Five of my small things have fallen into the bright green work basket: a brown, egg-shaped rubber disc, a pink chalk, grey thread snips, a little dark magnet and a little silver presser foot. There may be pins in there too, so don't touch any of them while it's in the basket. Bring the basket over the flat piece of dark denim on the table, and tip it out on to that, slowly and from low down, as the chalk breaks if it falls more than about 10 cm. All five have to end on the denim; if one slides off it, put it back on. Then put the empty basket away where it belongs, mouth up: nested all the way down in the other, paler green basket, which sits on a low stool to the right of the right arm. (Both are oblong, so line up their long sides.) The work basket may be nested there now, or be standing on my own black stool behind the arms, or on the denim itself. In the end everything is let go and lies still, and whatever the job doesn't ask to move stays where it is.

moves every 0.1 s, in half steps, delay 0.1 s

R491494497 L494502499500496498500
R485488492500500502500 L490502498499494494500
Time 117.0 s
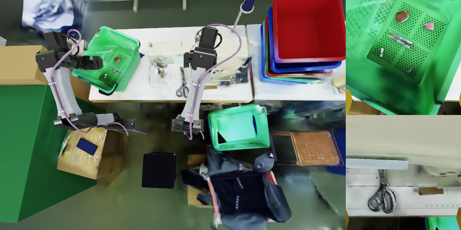C578 R523662350502587550600499498093 L384663354499588548600503497093

R462476488501502506500 L477504493498486488500
R443464484499504508500 L466506491499480482500
R414458491500508514500 L456510486498472474500
R397462499496512517500 L451512483499466466500
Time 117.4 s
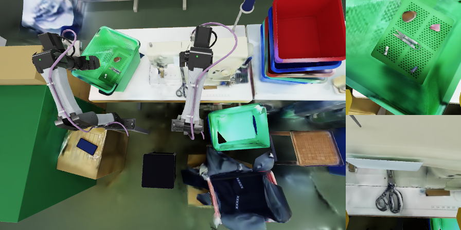C578 R513658350497585552600502502093 L377663353497588548600499508093

R381480514491518520500 L442514476501458455500
R375490527487522520500 L439516469502452449500
R373500529489528520500 L438512463508448444500
R373504529491532518500 L443508460511448442500
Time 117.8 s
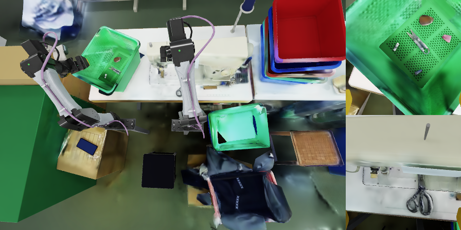C578 R489655355487586549599513503093 L362664348498586550592482535093

R374508521494536513500 L447502457517448441500
R374508521496538511500 L451498455521450440500
R375522513497540509495 L452494453526450442500
R378530508499542504495 L454490450530450443500
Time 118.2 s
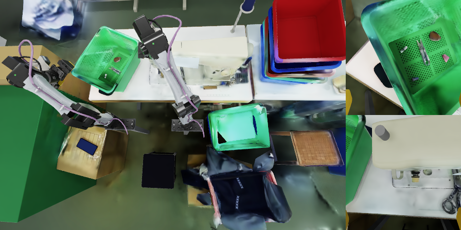C578 R463658358485587546598520494091 L348664338498581558569459559093

R385546505502544502494 L458486448534450446500
R388554511506546499500 L460480447537450448500
R401576513510548499494 L466478450538456454500
R406588518514548500500 L473476455538460458500
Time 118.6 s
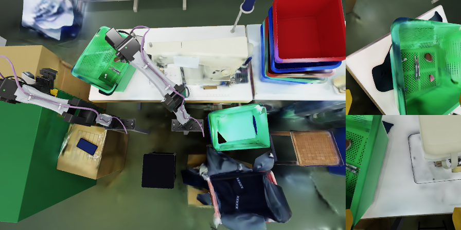C578 R441669357492589546596518480084 L336662326492572569540439569093

R416594521518544499494 L483478464537468464500
R421600524518542499500 L490478473534474469500
R424582534518536497495 L500484484528482474500
R427562541514532496500 L503486493525488476500
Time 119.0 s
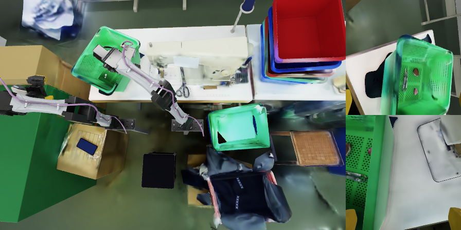C578 R426685357501587549592519466077 L330660319485564575522428566093

R438540544512526496494 L510490500519494481500
R455528535511522494495 L513492506516498483500
R489526518504516489494 L515496508514500484500
R505528507502514486500 L515496508512502486500
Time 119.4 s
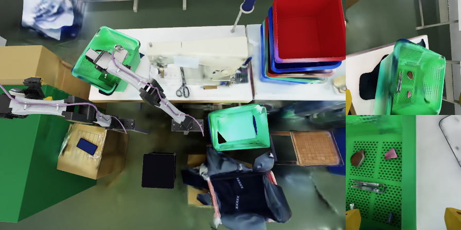C578 R412691365501584554587525458069 L330659318485562577519425564093

R518522499500510484500 L515498508510500486500
R522512499502508484500 L513498508510500486500
R522508497502506486500 L511498506508500487500
R520506497502504486500 L507498503507500491500
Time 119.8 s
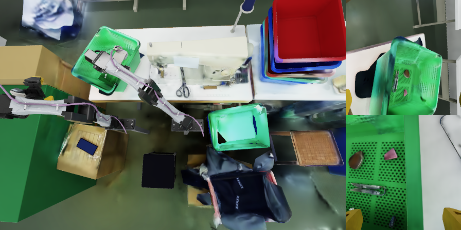C578 R412693365503585553586524456068 L331659319487560579516422561093

R520508497502504486500 L504498501503500495500
R520508497502504486500
R516508498502502488500
R510506497501502492500
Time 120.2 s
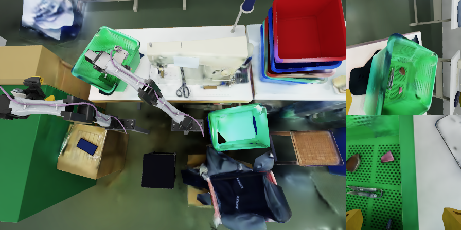C578 R414693365507584553587521455068 L332659319489559580513421560093

R504504499
R502504500
hold
hold
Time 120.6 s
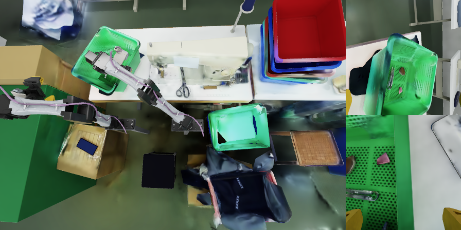C578 R415694365510584553587519454068 L332659319489559580513421560093

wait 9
R499506504
R497514509500498502500
R497536521501496504500
R499550533501496506500
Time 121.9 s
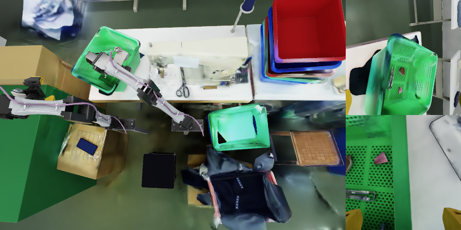C578 R415700365513585551588514454068 L332659319489559580513421560093

R494532539506496513500
R492510552509496519500
R491494548509496521500
R492490540509496519500
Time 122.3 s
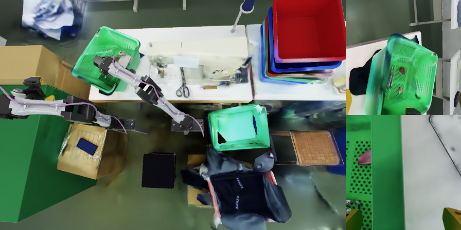C578 R416710370514585551588513454068 L332659319489559580513421560093

R492488529506496515500
R492492526504496514500
R495494519504496512500
R498494512501496510500
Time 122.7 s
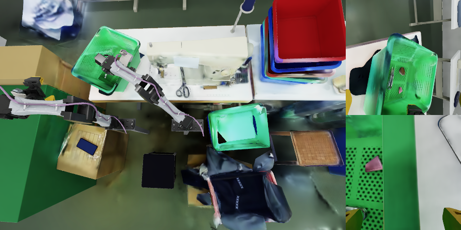C578 R415710372511584554588517456068 L332659319489559580513421560093

R500496510499498508500
R499494508499498508500
R499494508499498506500
R500494510499498506500
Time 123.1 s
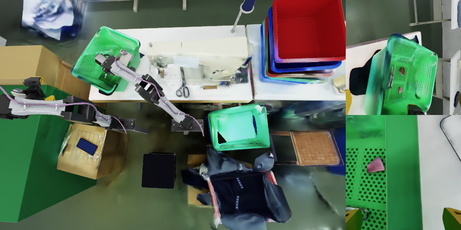C578 R415710373510584554588518456068 L332659319489559580513421560093

R499494508499498506500
R501494506
R500494502
R498494498
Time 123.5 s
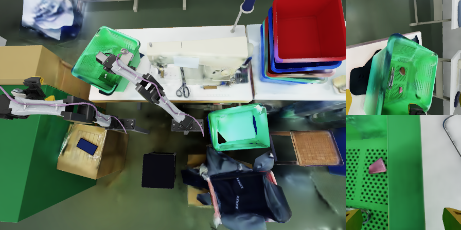C578 R415711374508584553588520456068 L332659319489559580513421560093

R500494498
R500494498
R500494498
R500494498
R500494498
R500496498
R500494498
R500496498
R500496498502500500460
R500496498500500500460
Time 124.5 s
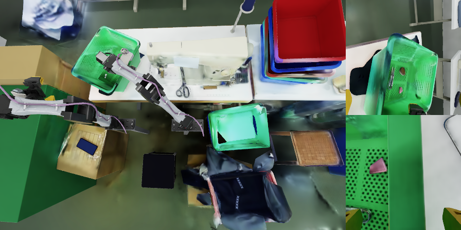C578 R415710374507584553588520457048 L332659319489559580513421560093

R500498498500500500460
R500500498500500500471
R500500498500500500482
R500500500500500500490
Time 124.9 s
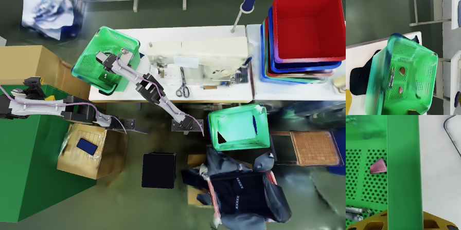C578 R415710374507584553588520457011 L332659319489559580513421560093

R500500500500500500490
R500500500500500500490
R500492500
R500482500
R504460497
R504434497
R511422490
R511418492507504507490
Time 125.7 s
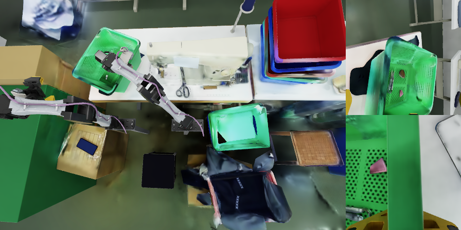C578 R418704371510586551589515458011 L332659319489559580513421560093

R508436497507506509490
R508434499510506513490
R497432509515506518490
R492436511515506520490
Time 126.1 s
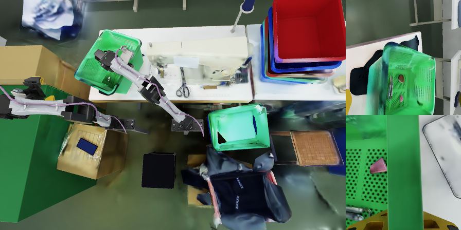C578 R421703369514587548590509457011 L332659319489559580513421560093

R488440514515506520490
R488446514515506518490
R486448514515504518490
R484448515515506520490
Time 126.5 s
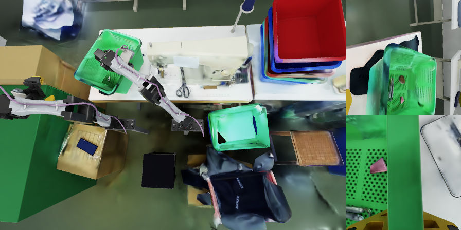C578 R422702369514587548590509457011 L332659319489559580513421560093

R484448515515506520490
R484452515515504518490
R484464515512504514490
R488482512510504511490
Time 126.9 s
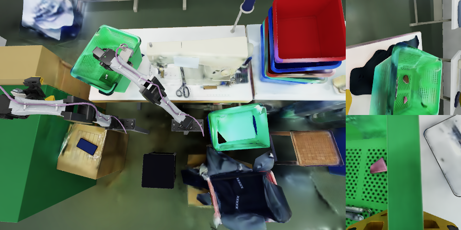C578 R421695369509585551589517457011 L332659319489559580513421560093

R491500509505502503490
R499510506
R503512504
R502512502
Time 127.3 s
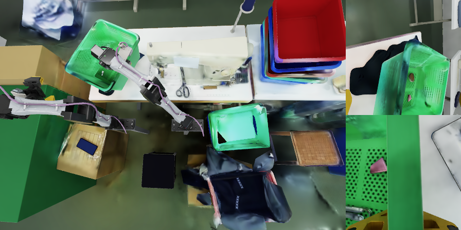C578 R420694370506584553588521456011 L332659319489559580513421560093

R502512502
R502512502
R502512502
R500512502
R500512500
R500512500
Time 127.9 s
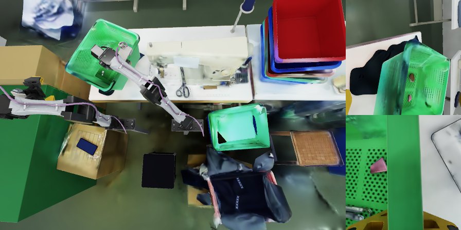C578 R420693371507584554588521457011 L332659319489559580513421560093

R500512500
R503508506501498496490
R506504511503496493490
R509492523510490488490
R513482532516486483490
R517468546521484481490
R522454553525484480490
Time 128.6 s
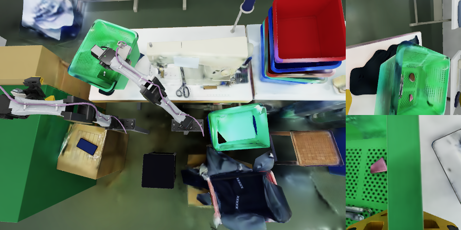C578 R420692373509581558592516463011 L332659319489559580513421560093

R523442559529484479490
R523434561531484479490
R521424560532484481490
R518416556532484483490
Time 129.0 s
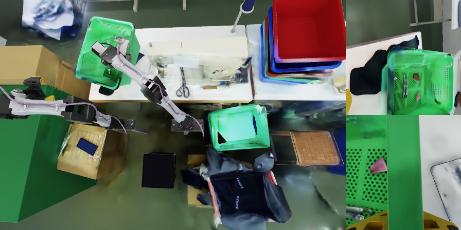C578 R423688381513573568596508473011 L332659319489559580513421560093

R516408554534484483490
R514396553536486484490
R514386551538486486490
R513378549539488488490
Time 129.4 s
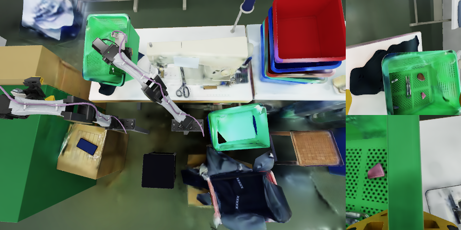C578 R424683388515563576599497483011 L332659319489559580513421560093

R511372549539488490490
R513364549541490490490
R511364549541490492490
R510366551541492492490
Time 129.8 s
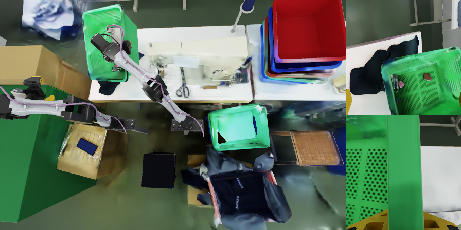C578 R424675395515552584599486491011 L332659319489559580513421560093

R508372551541492490490
R504374552541492490490
R498390557541492490490
R496402557537492488490
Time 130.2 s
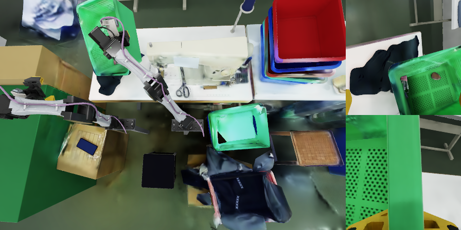C578 R425663401515539591597476495011 L332659319489559580513421560093

R493412564536490486490
R490420568536488486490
R487430573536486486490
R483438575534482487490
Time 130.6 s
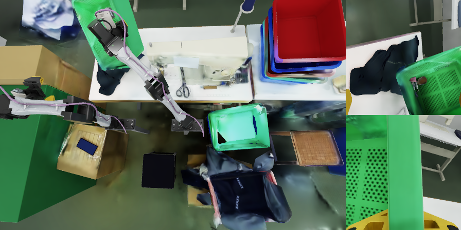C578 R425654409514526596593465496011 L332659319489559580513421560093

R478444572535478489490
R472442567533474491490
R469442551532474495490
R465448538529476502490
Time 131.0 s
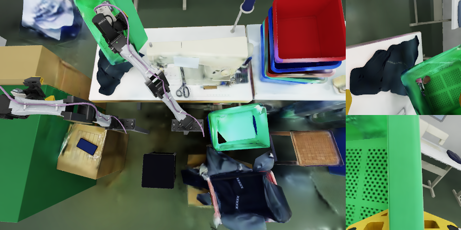C578 R426651418511516598588453498011 L332659319489559580513421560093

R467452523523478507490
R470458517520482511490
R474462514516484512490
R477466511516486514490
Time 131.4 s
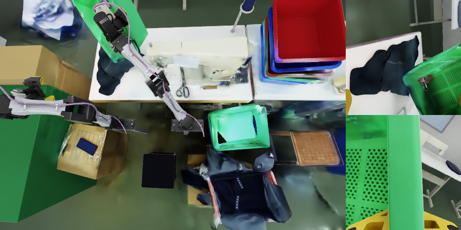C578 R424650420508512599587451499011 L332659319489559580513421560093

R479468511514486514490
R481468511514488514490
R483470509514488514490
R487474508512492512490
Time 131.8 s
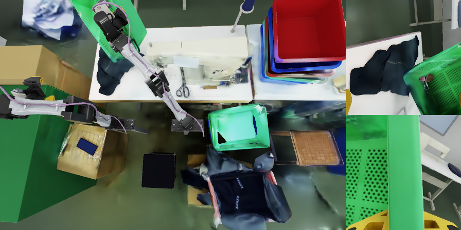C578 R423649421504510599588453501011 L332659319489559580513421560093

R491478505509494509490
R496484503505498505490
R498490500
R502494500
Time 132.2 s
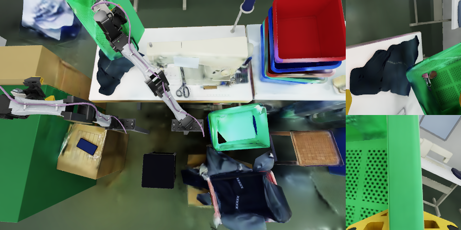C578 R421646421501506600590456502011 L332659319489559580513421560093

hold
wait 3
R499500504502498498490
R495500509504494497490
R487496518509488493490
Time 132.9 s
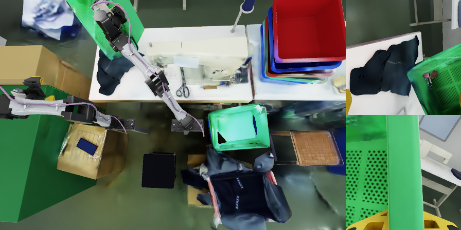C578 R421645422501506600590456502011 L332659319489559580513421560093

R480492527517482491490
R472492528521480489490
R466494527523476489490
R463498522523478489490
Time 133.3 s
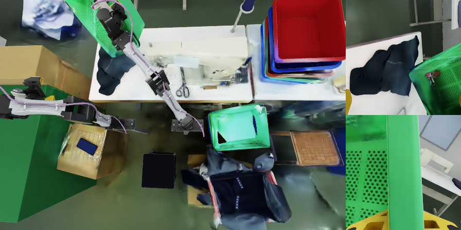C578 R420643426494499600588452505011 L332659319489559580513421560093

R460502516521478489490
R461506512521480491490
R463508510519482491490
R465508507519484491490
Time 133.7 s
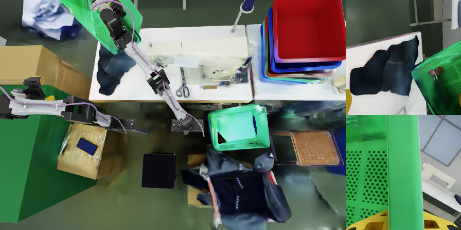C578 R416641428485490598585449508011 L332659319489559580513421560093

R468506505519486491490
R470502500519488491490
R471498496521490491490
R470496490521492491490
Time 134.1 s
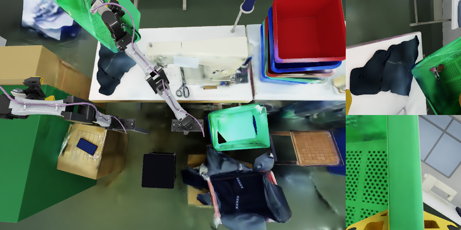C578 R413641428480483597583445508011 L332659319489559580513421560093

R467496485521492491490
R463498479519492489490
R460498476519492489490
R459498472518492487490
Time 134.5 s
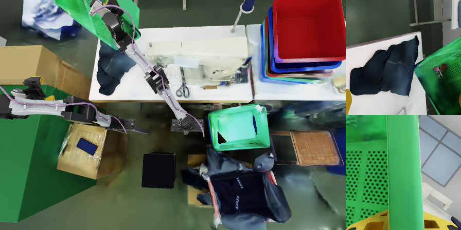C578 R412639428479477595581442504011 L332659319489559580513421560093

R453498467518492487490
R448498461518492487490
R447492455520492487490
R447492455520492487490
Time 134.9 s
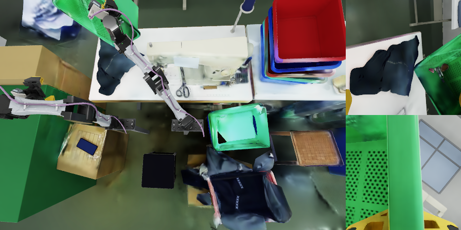C578 R409638425477472593578438501011 L332659319489559580513421560093

R449494457520492485490
R453494456520494485490
R453496456520496485490
R452500453520496483490
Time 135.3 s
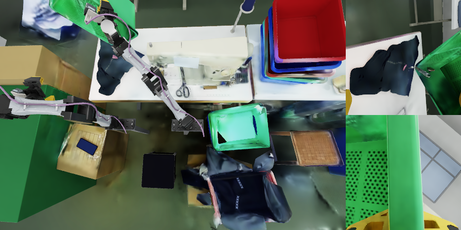C578 R404636420474466590575434496011 L332659319489559580513421560093

R450500451519496481490
R448508447521498479490
R447510443521500477490
R446510439523500476490
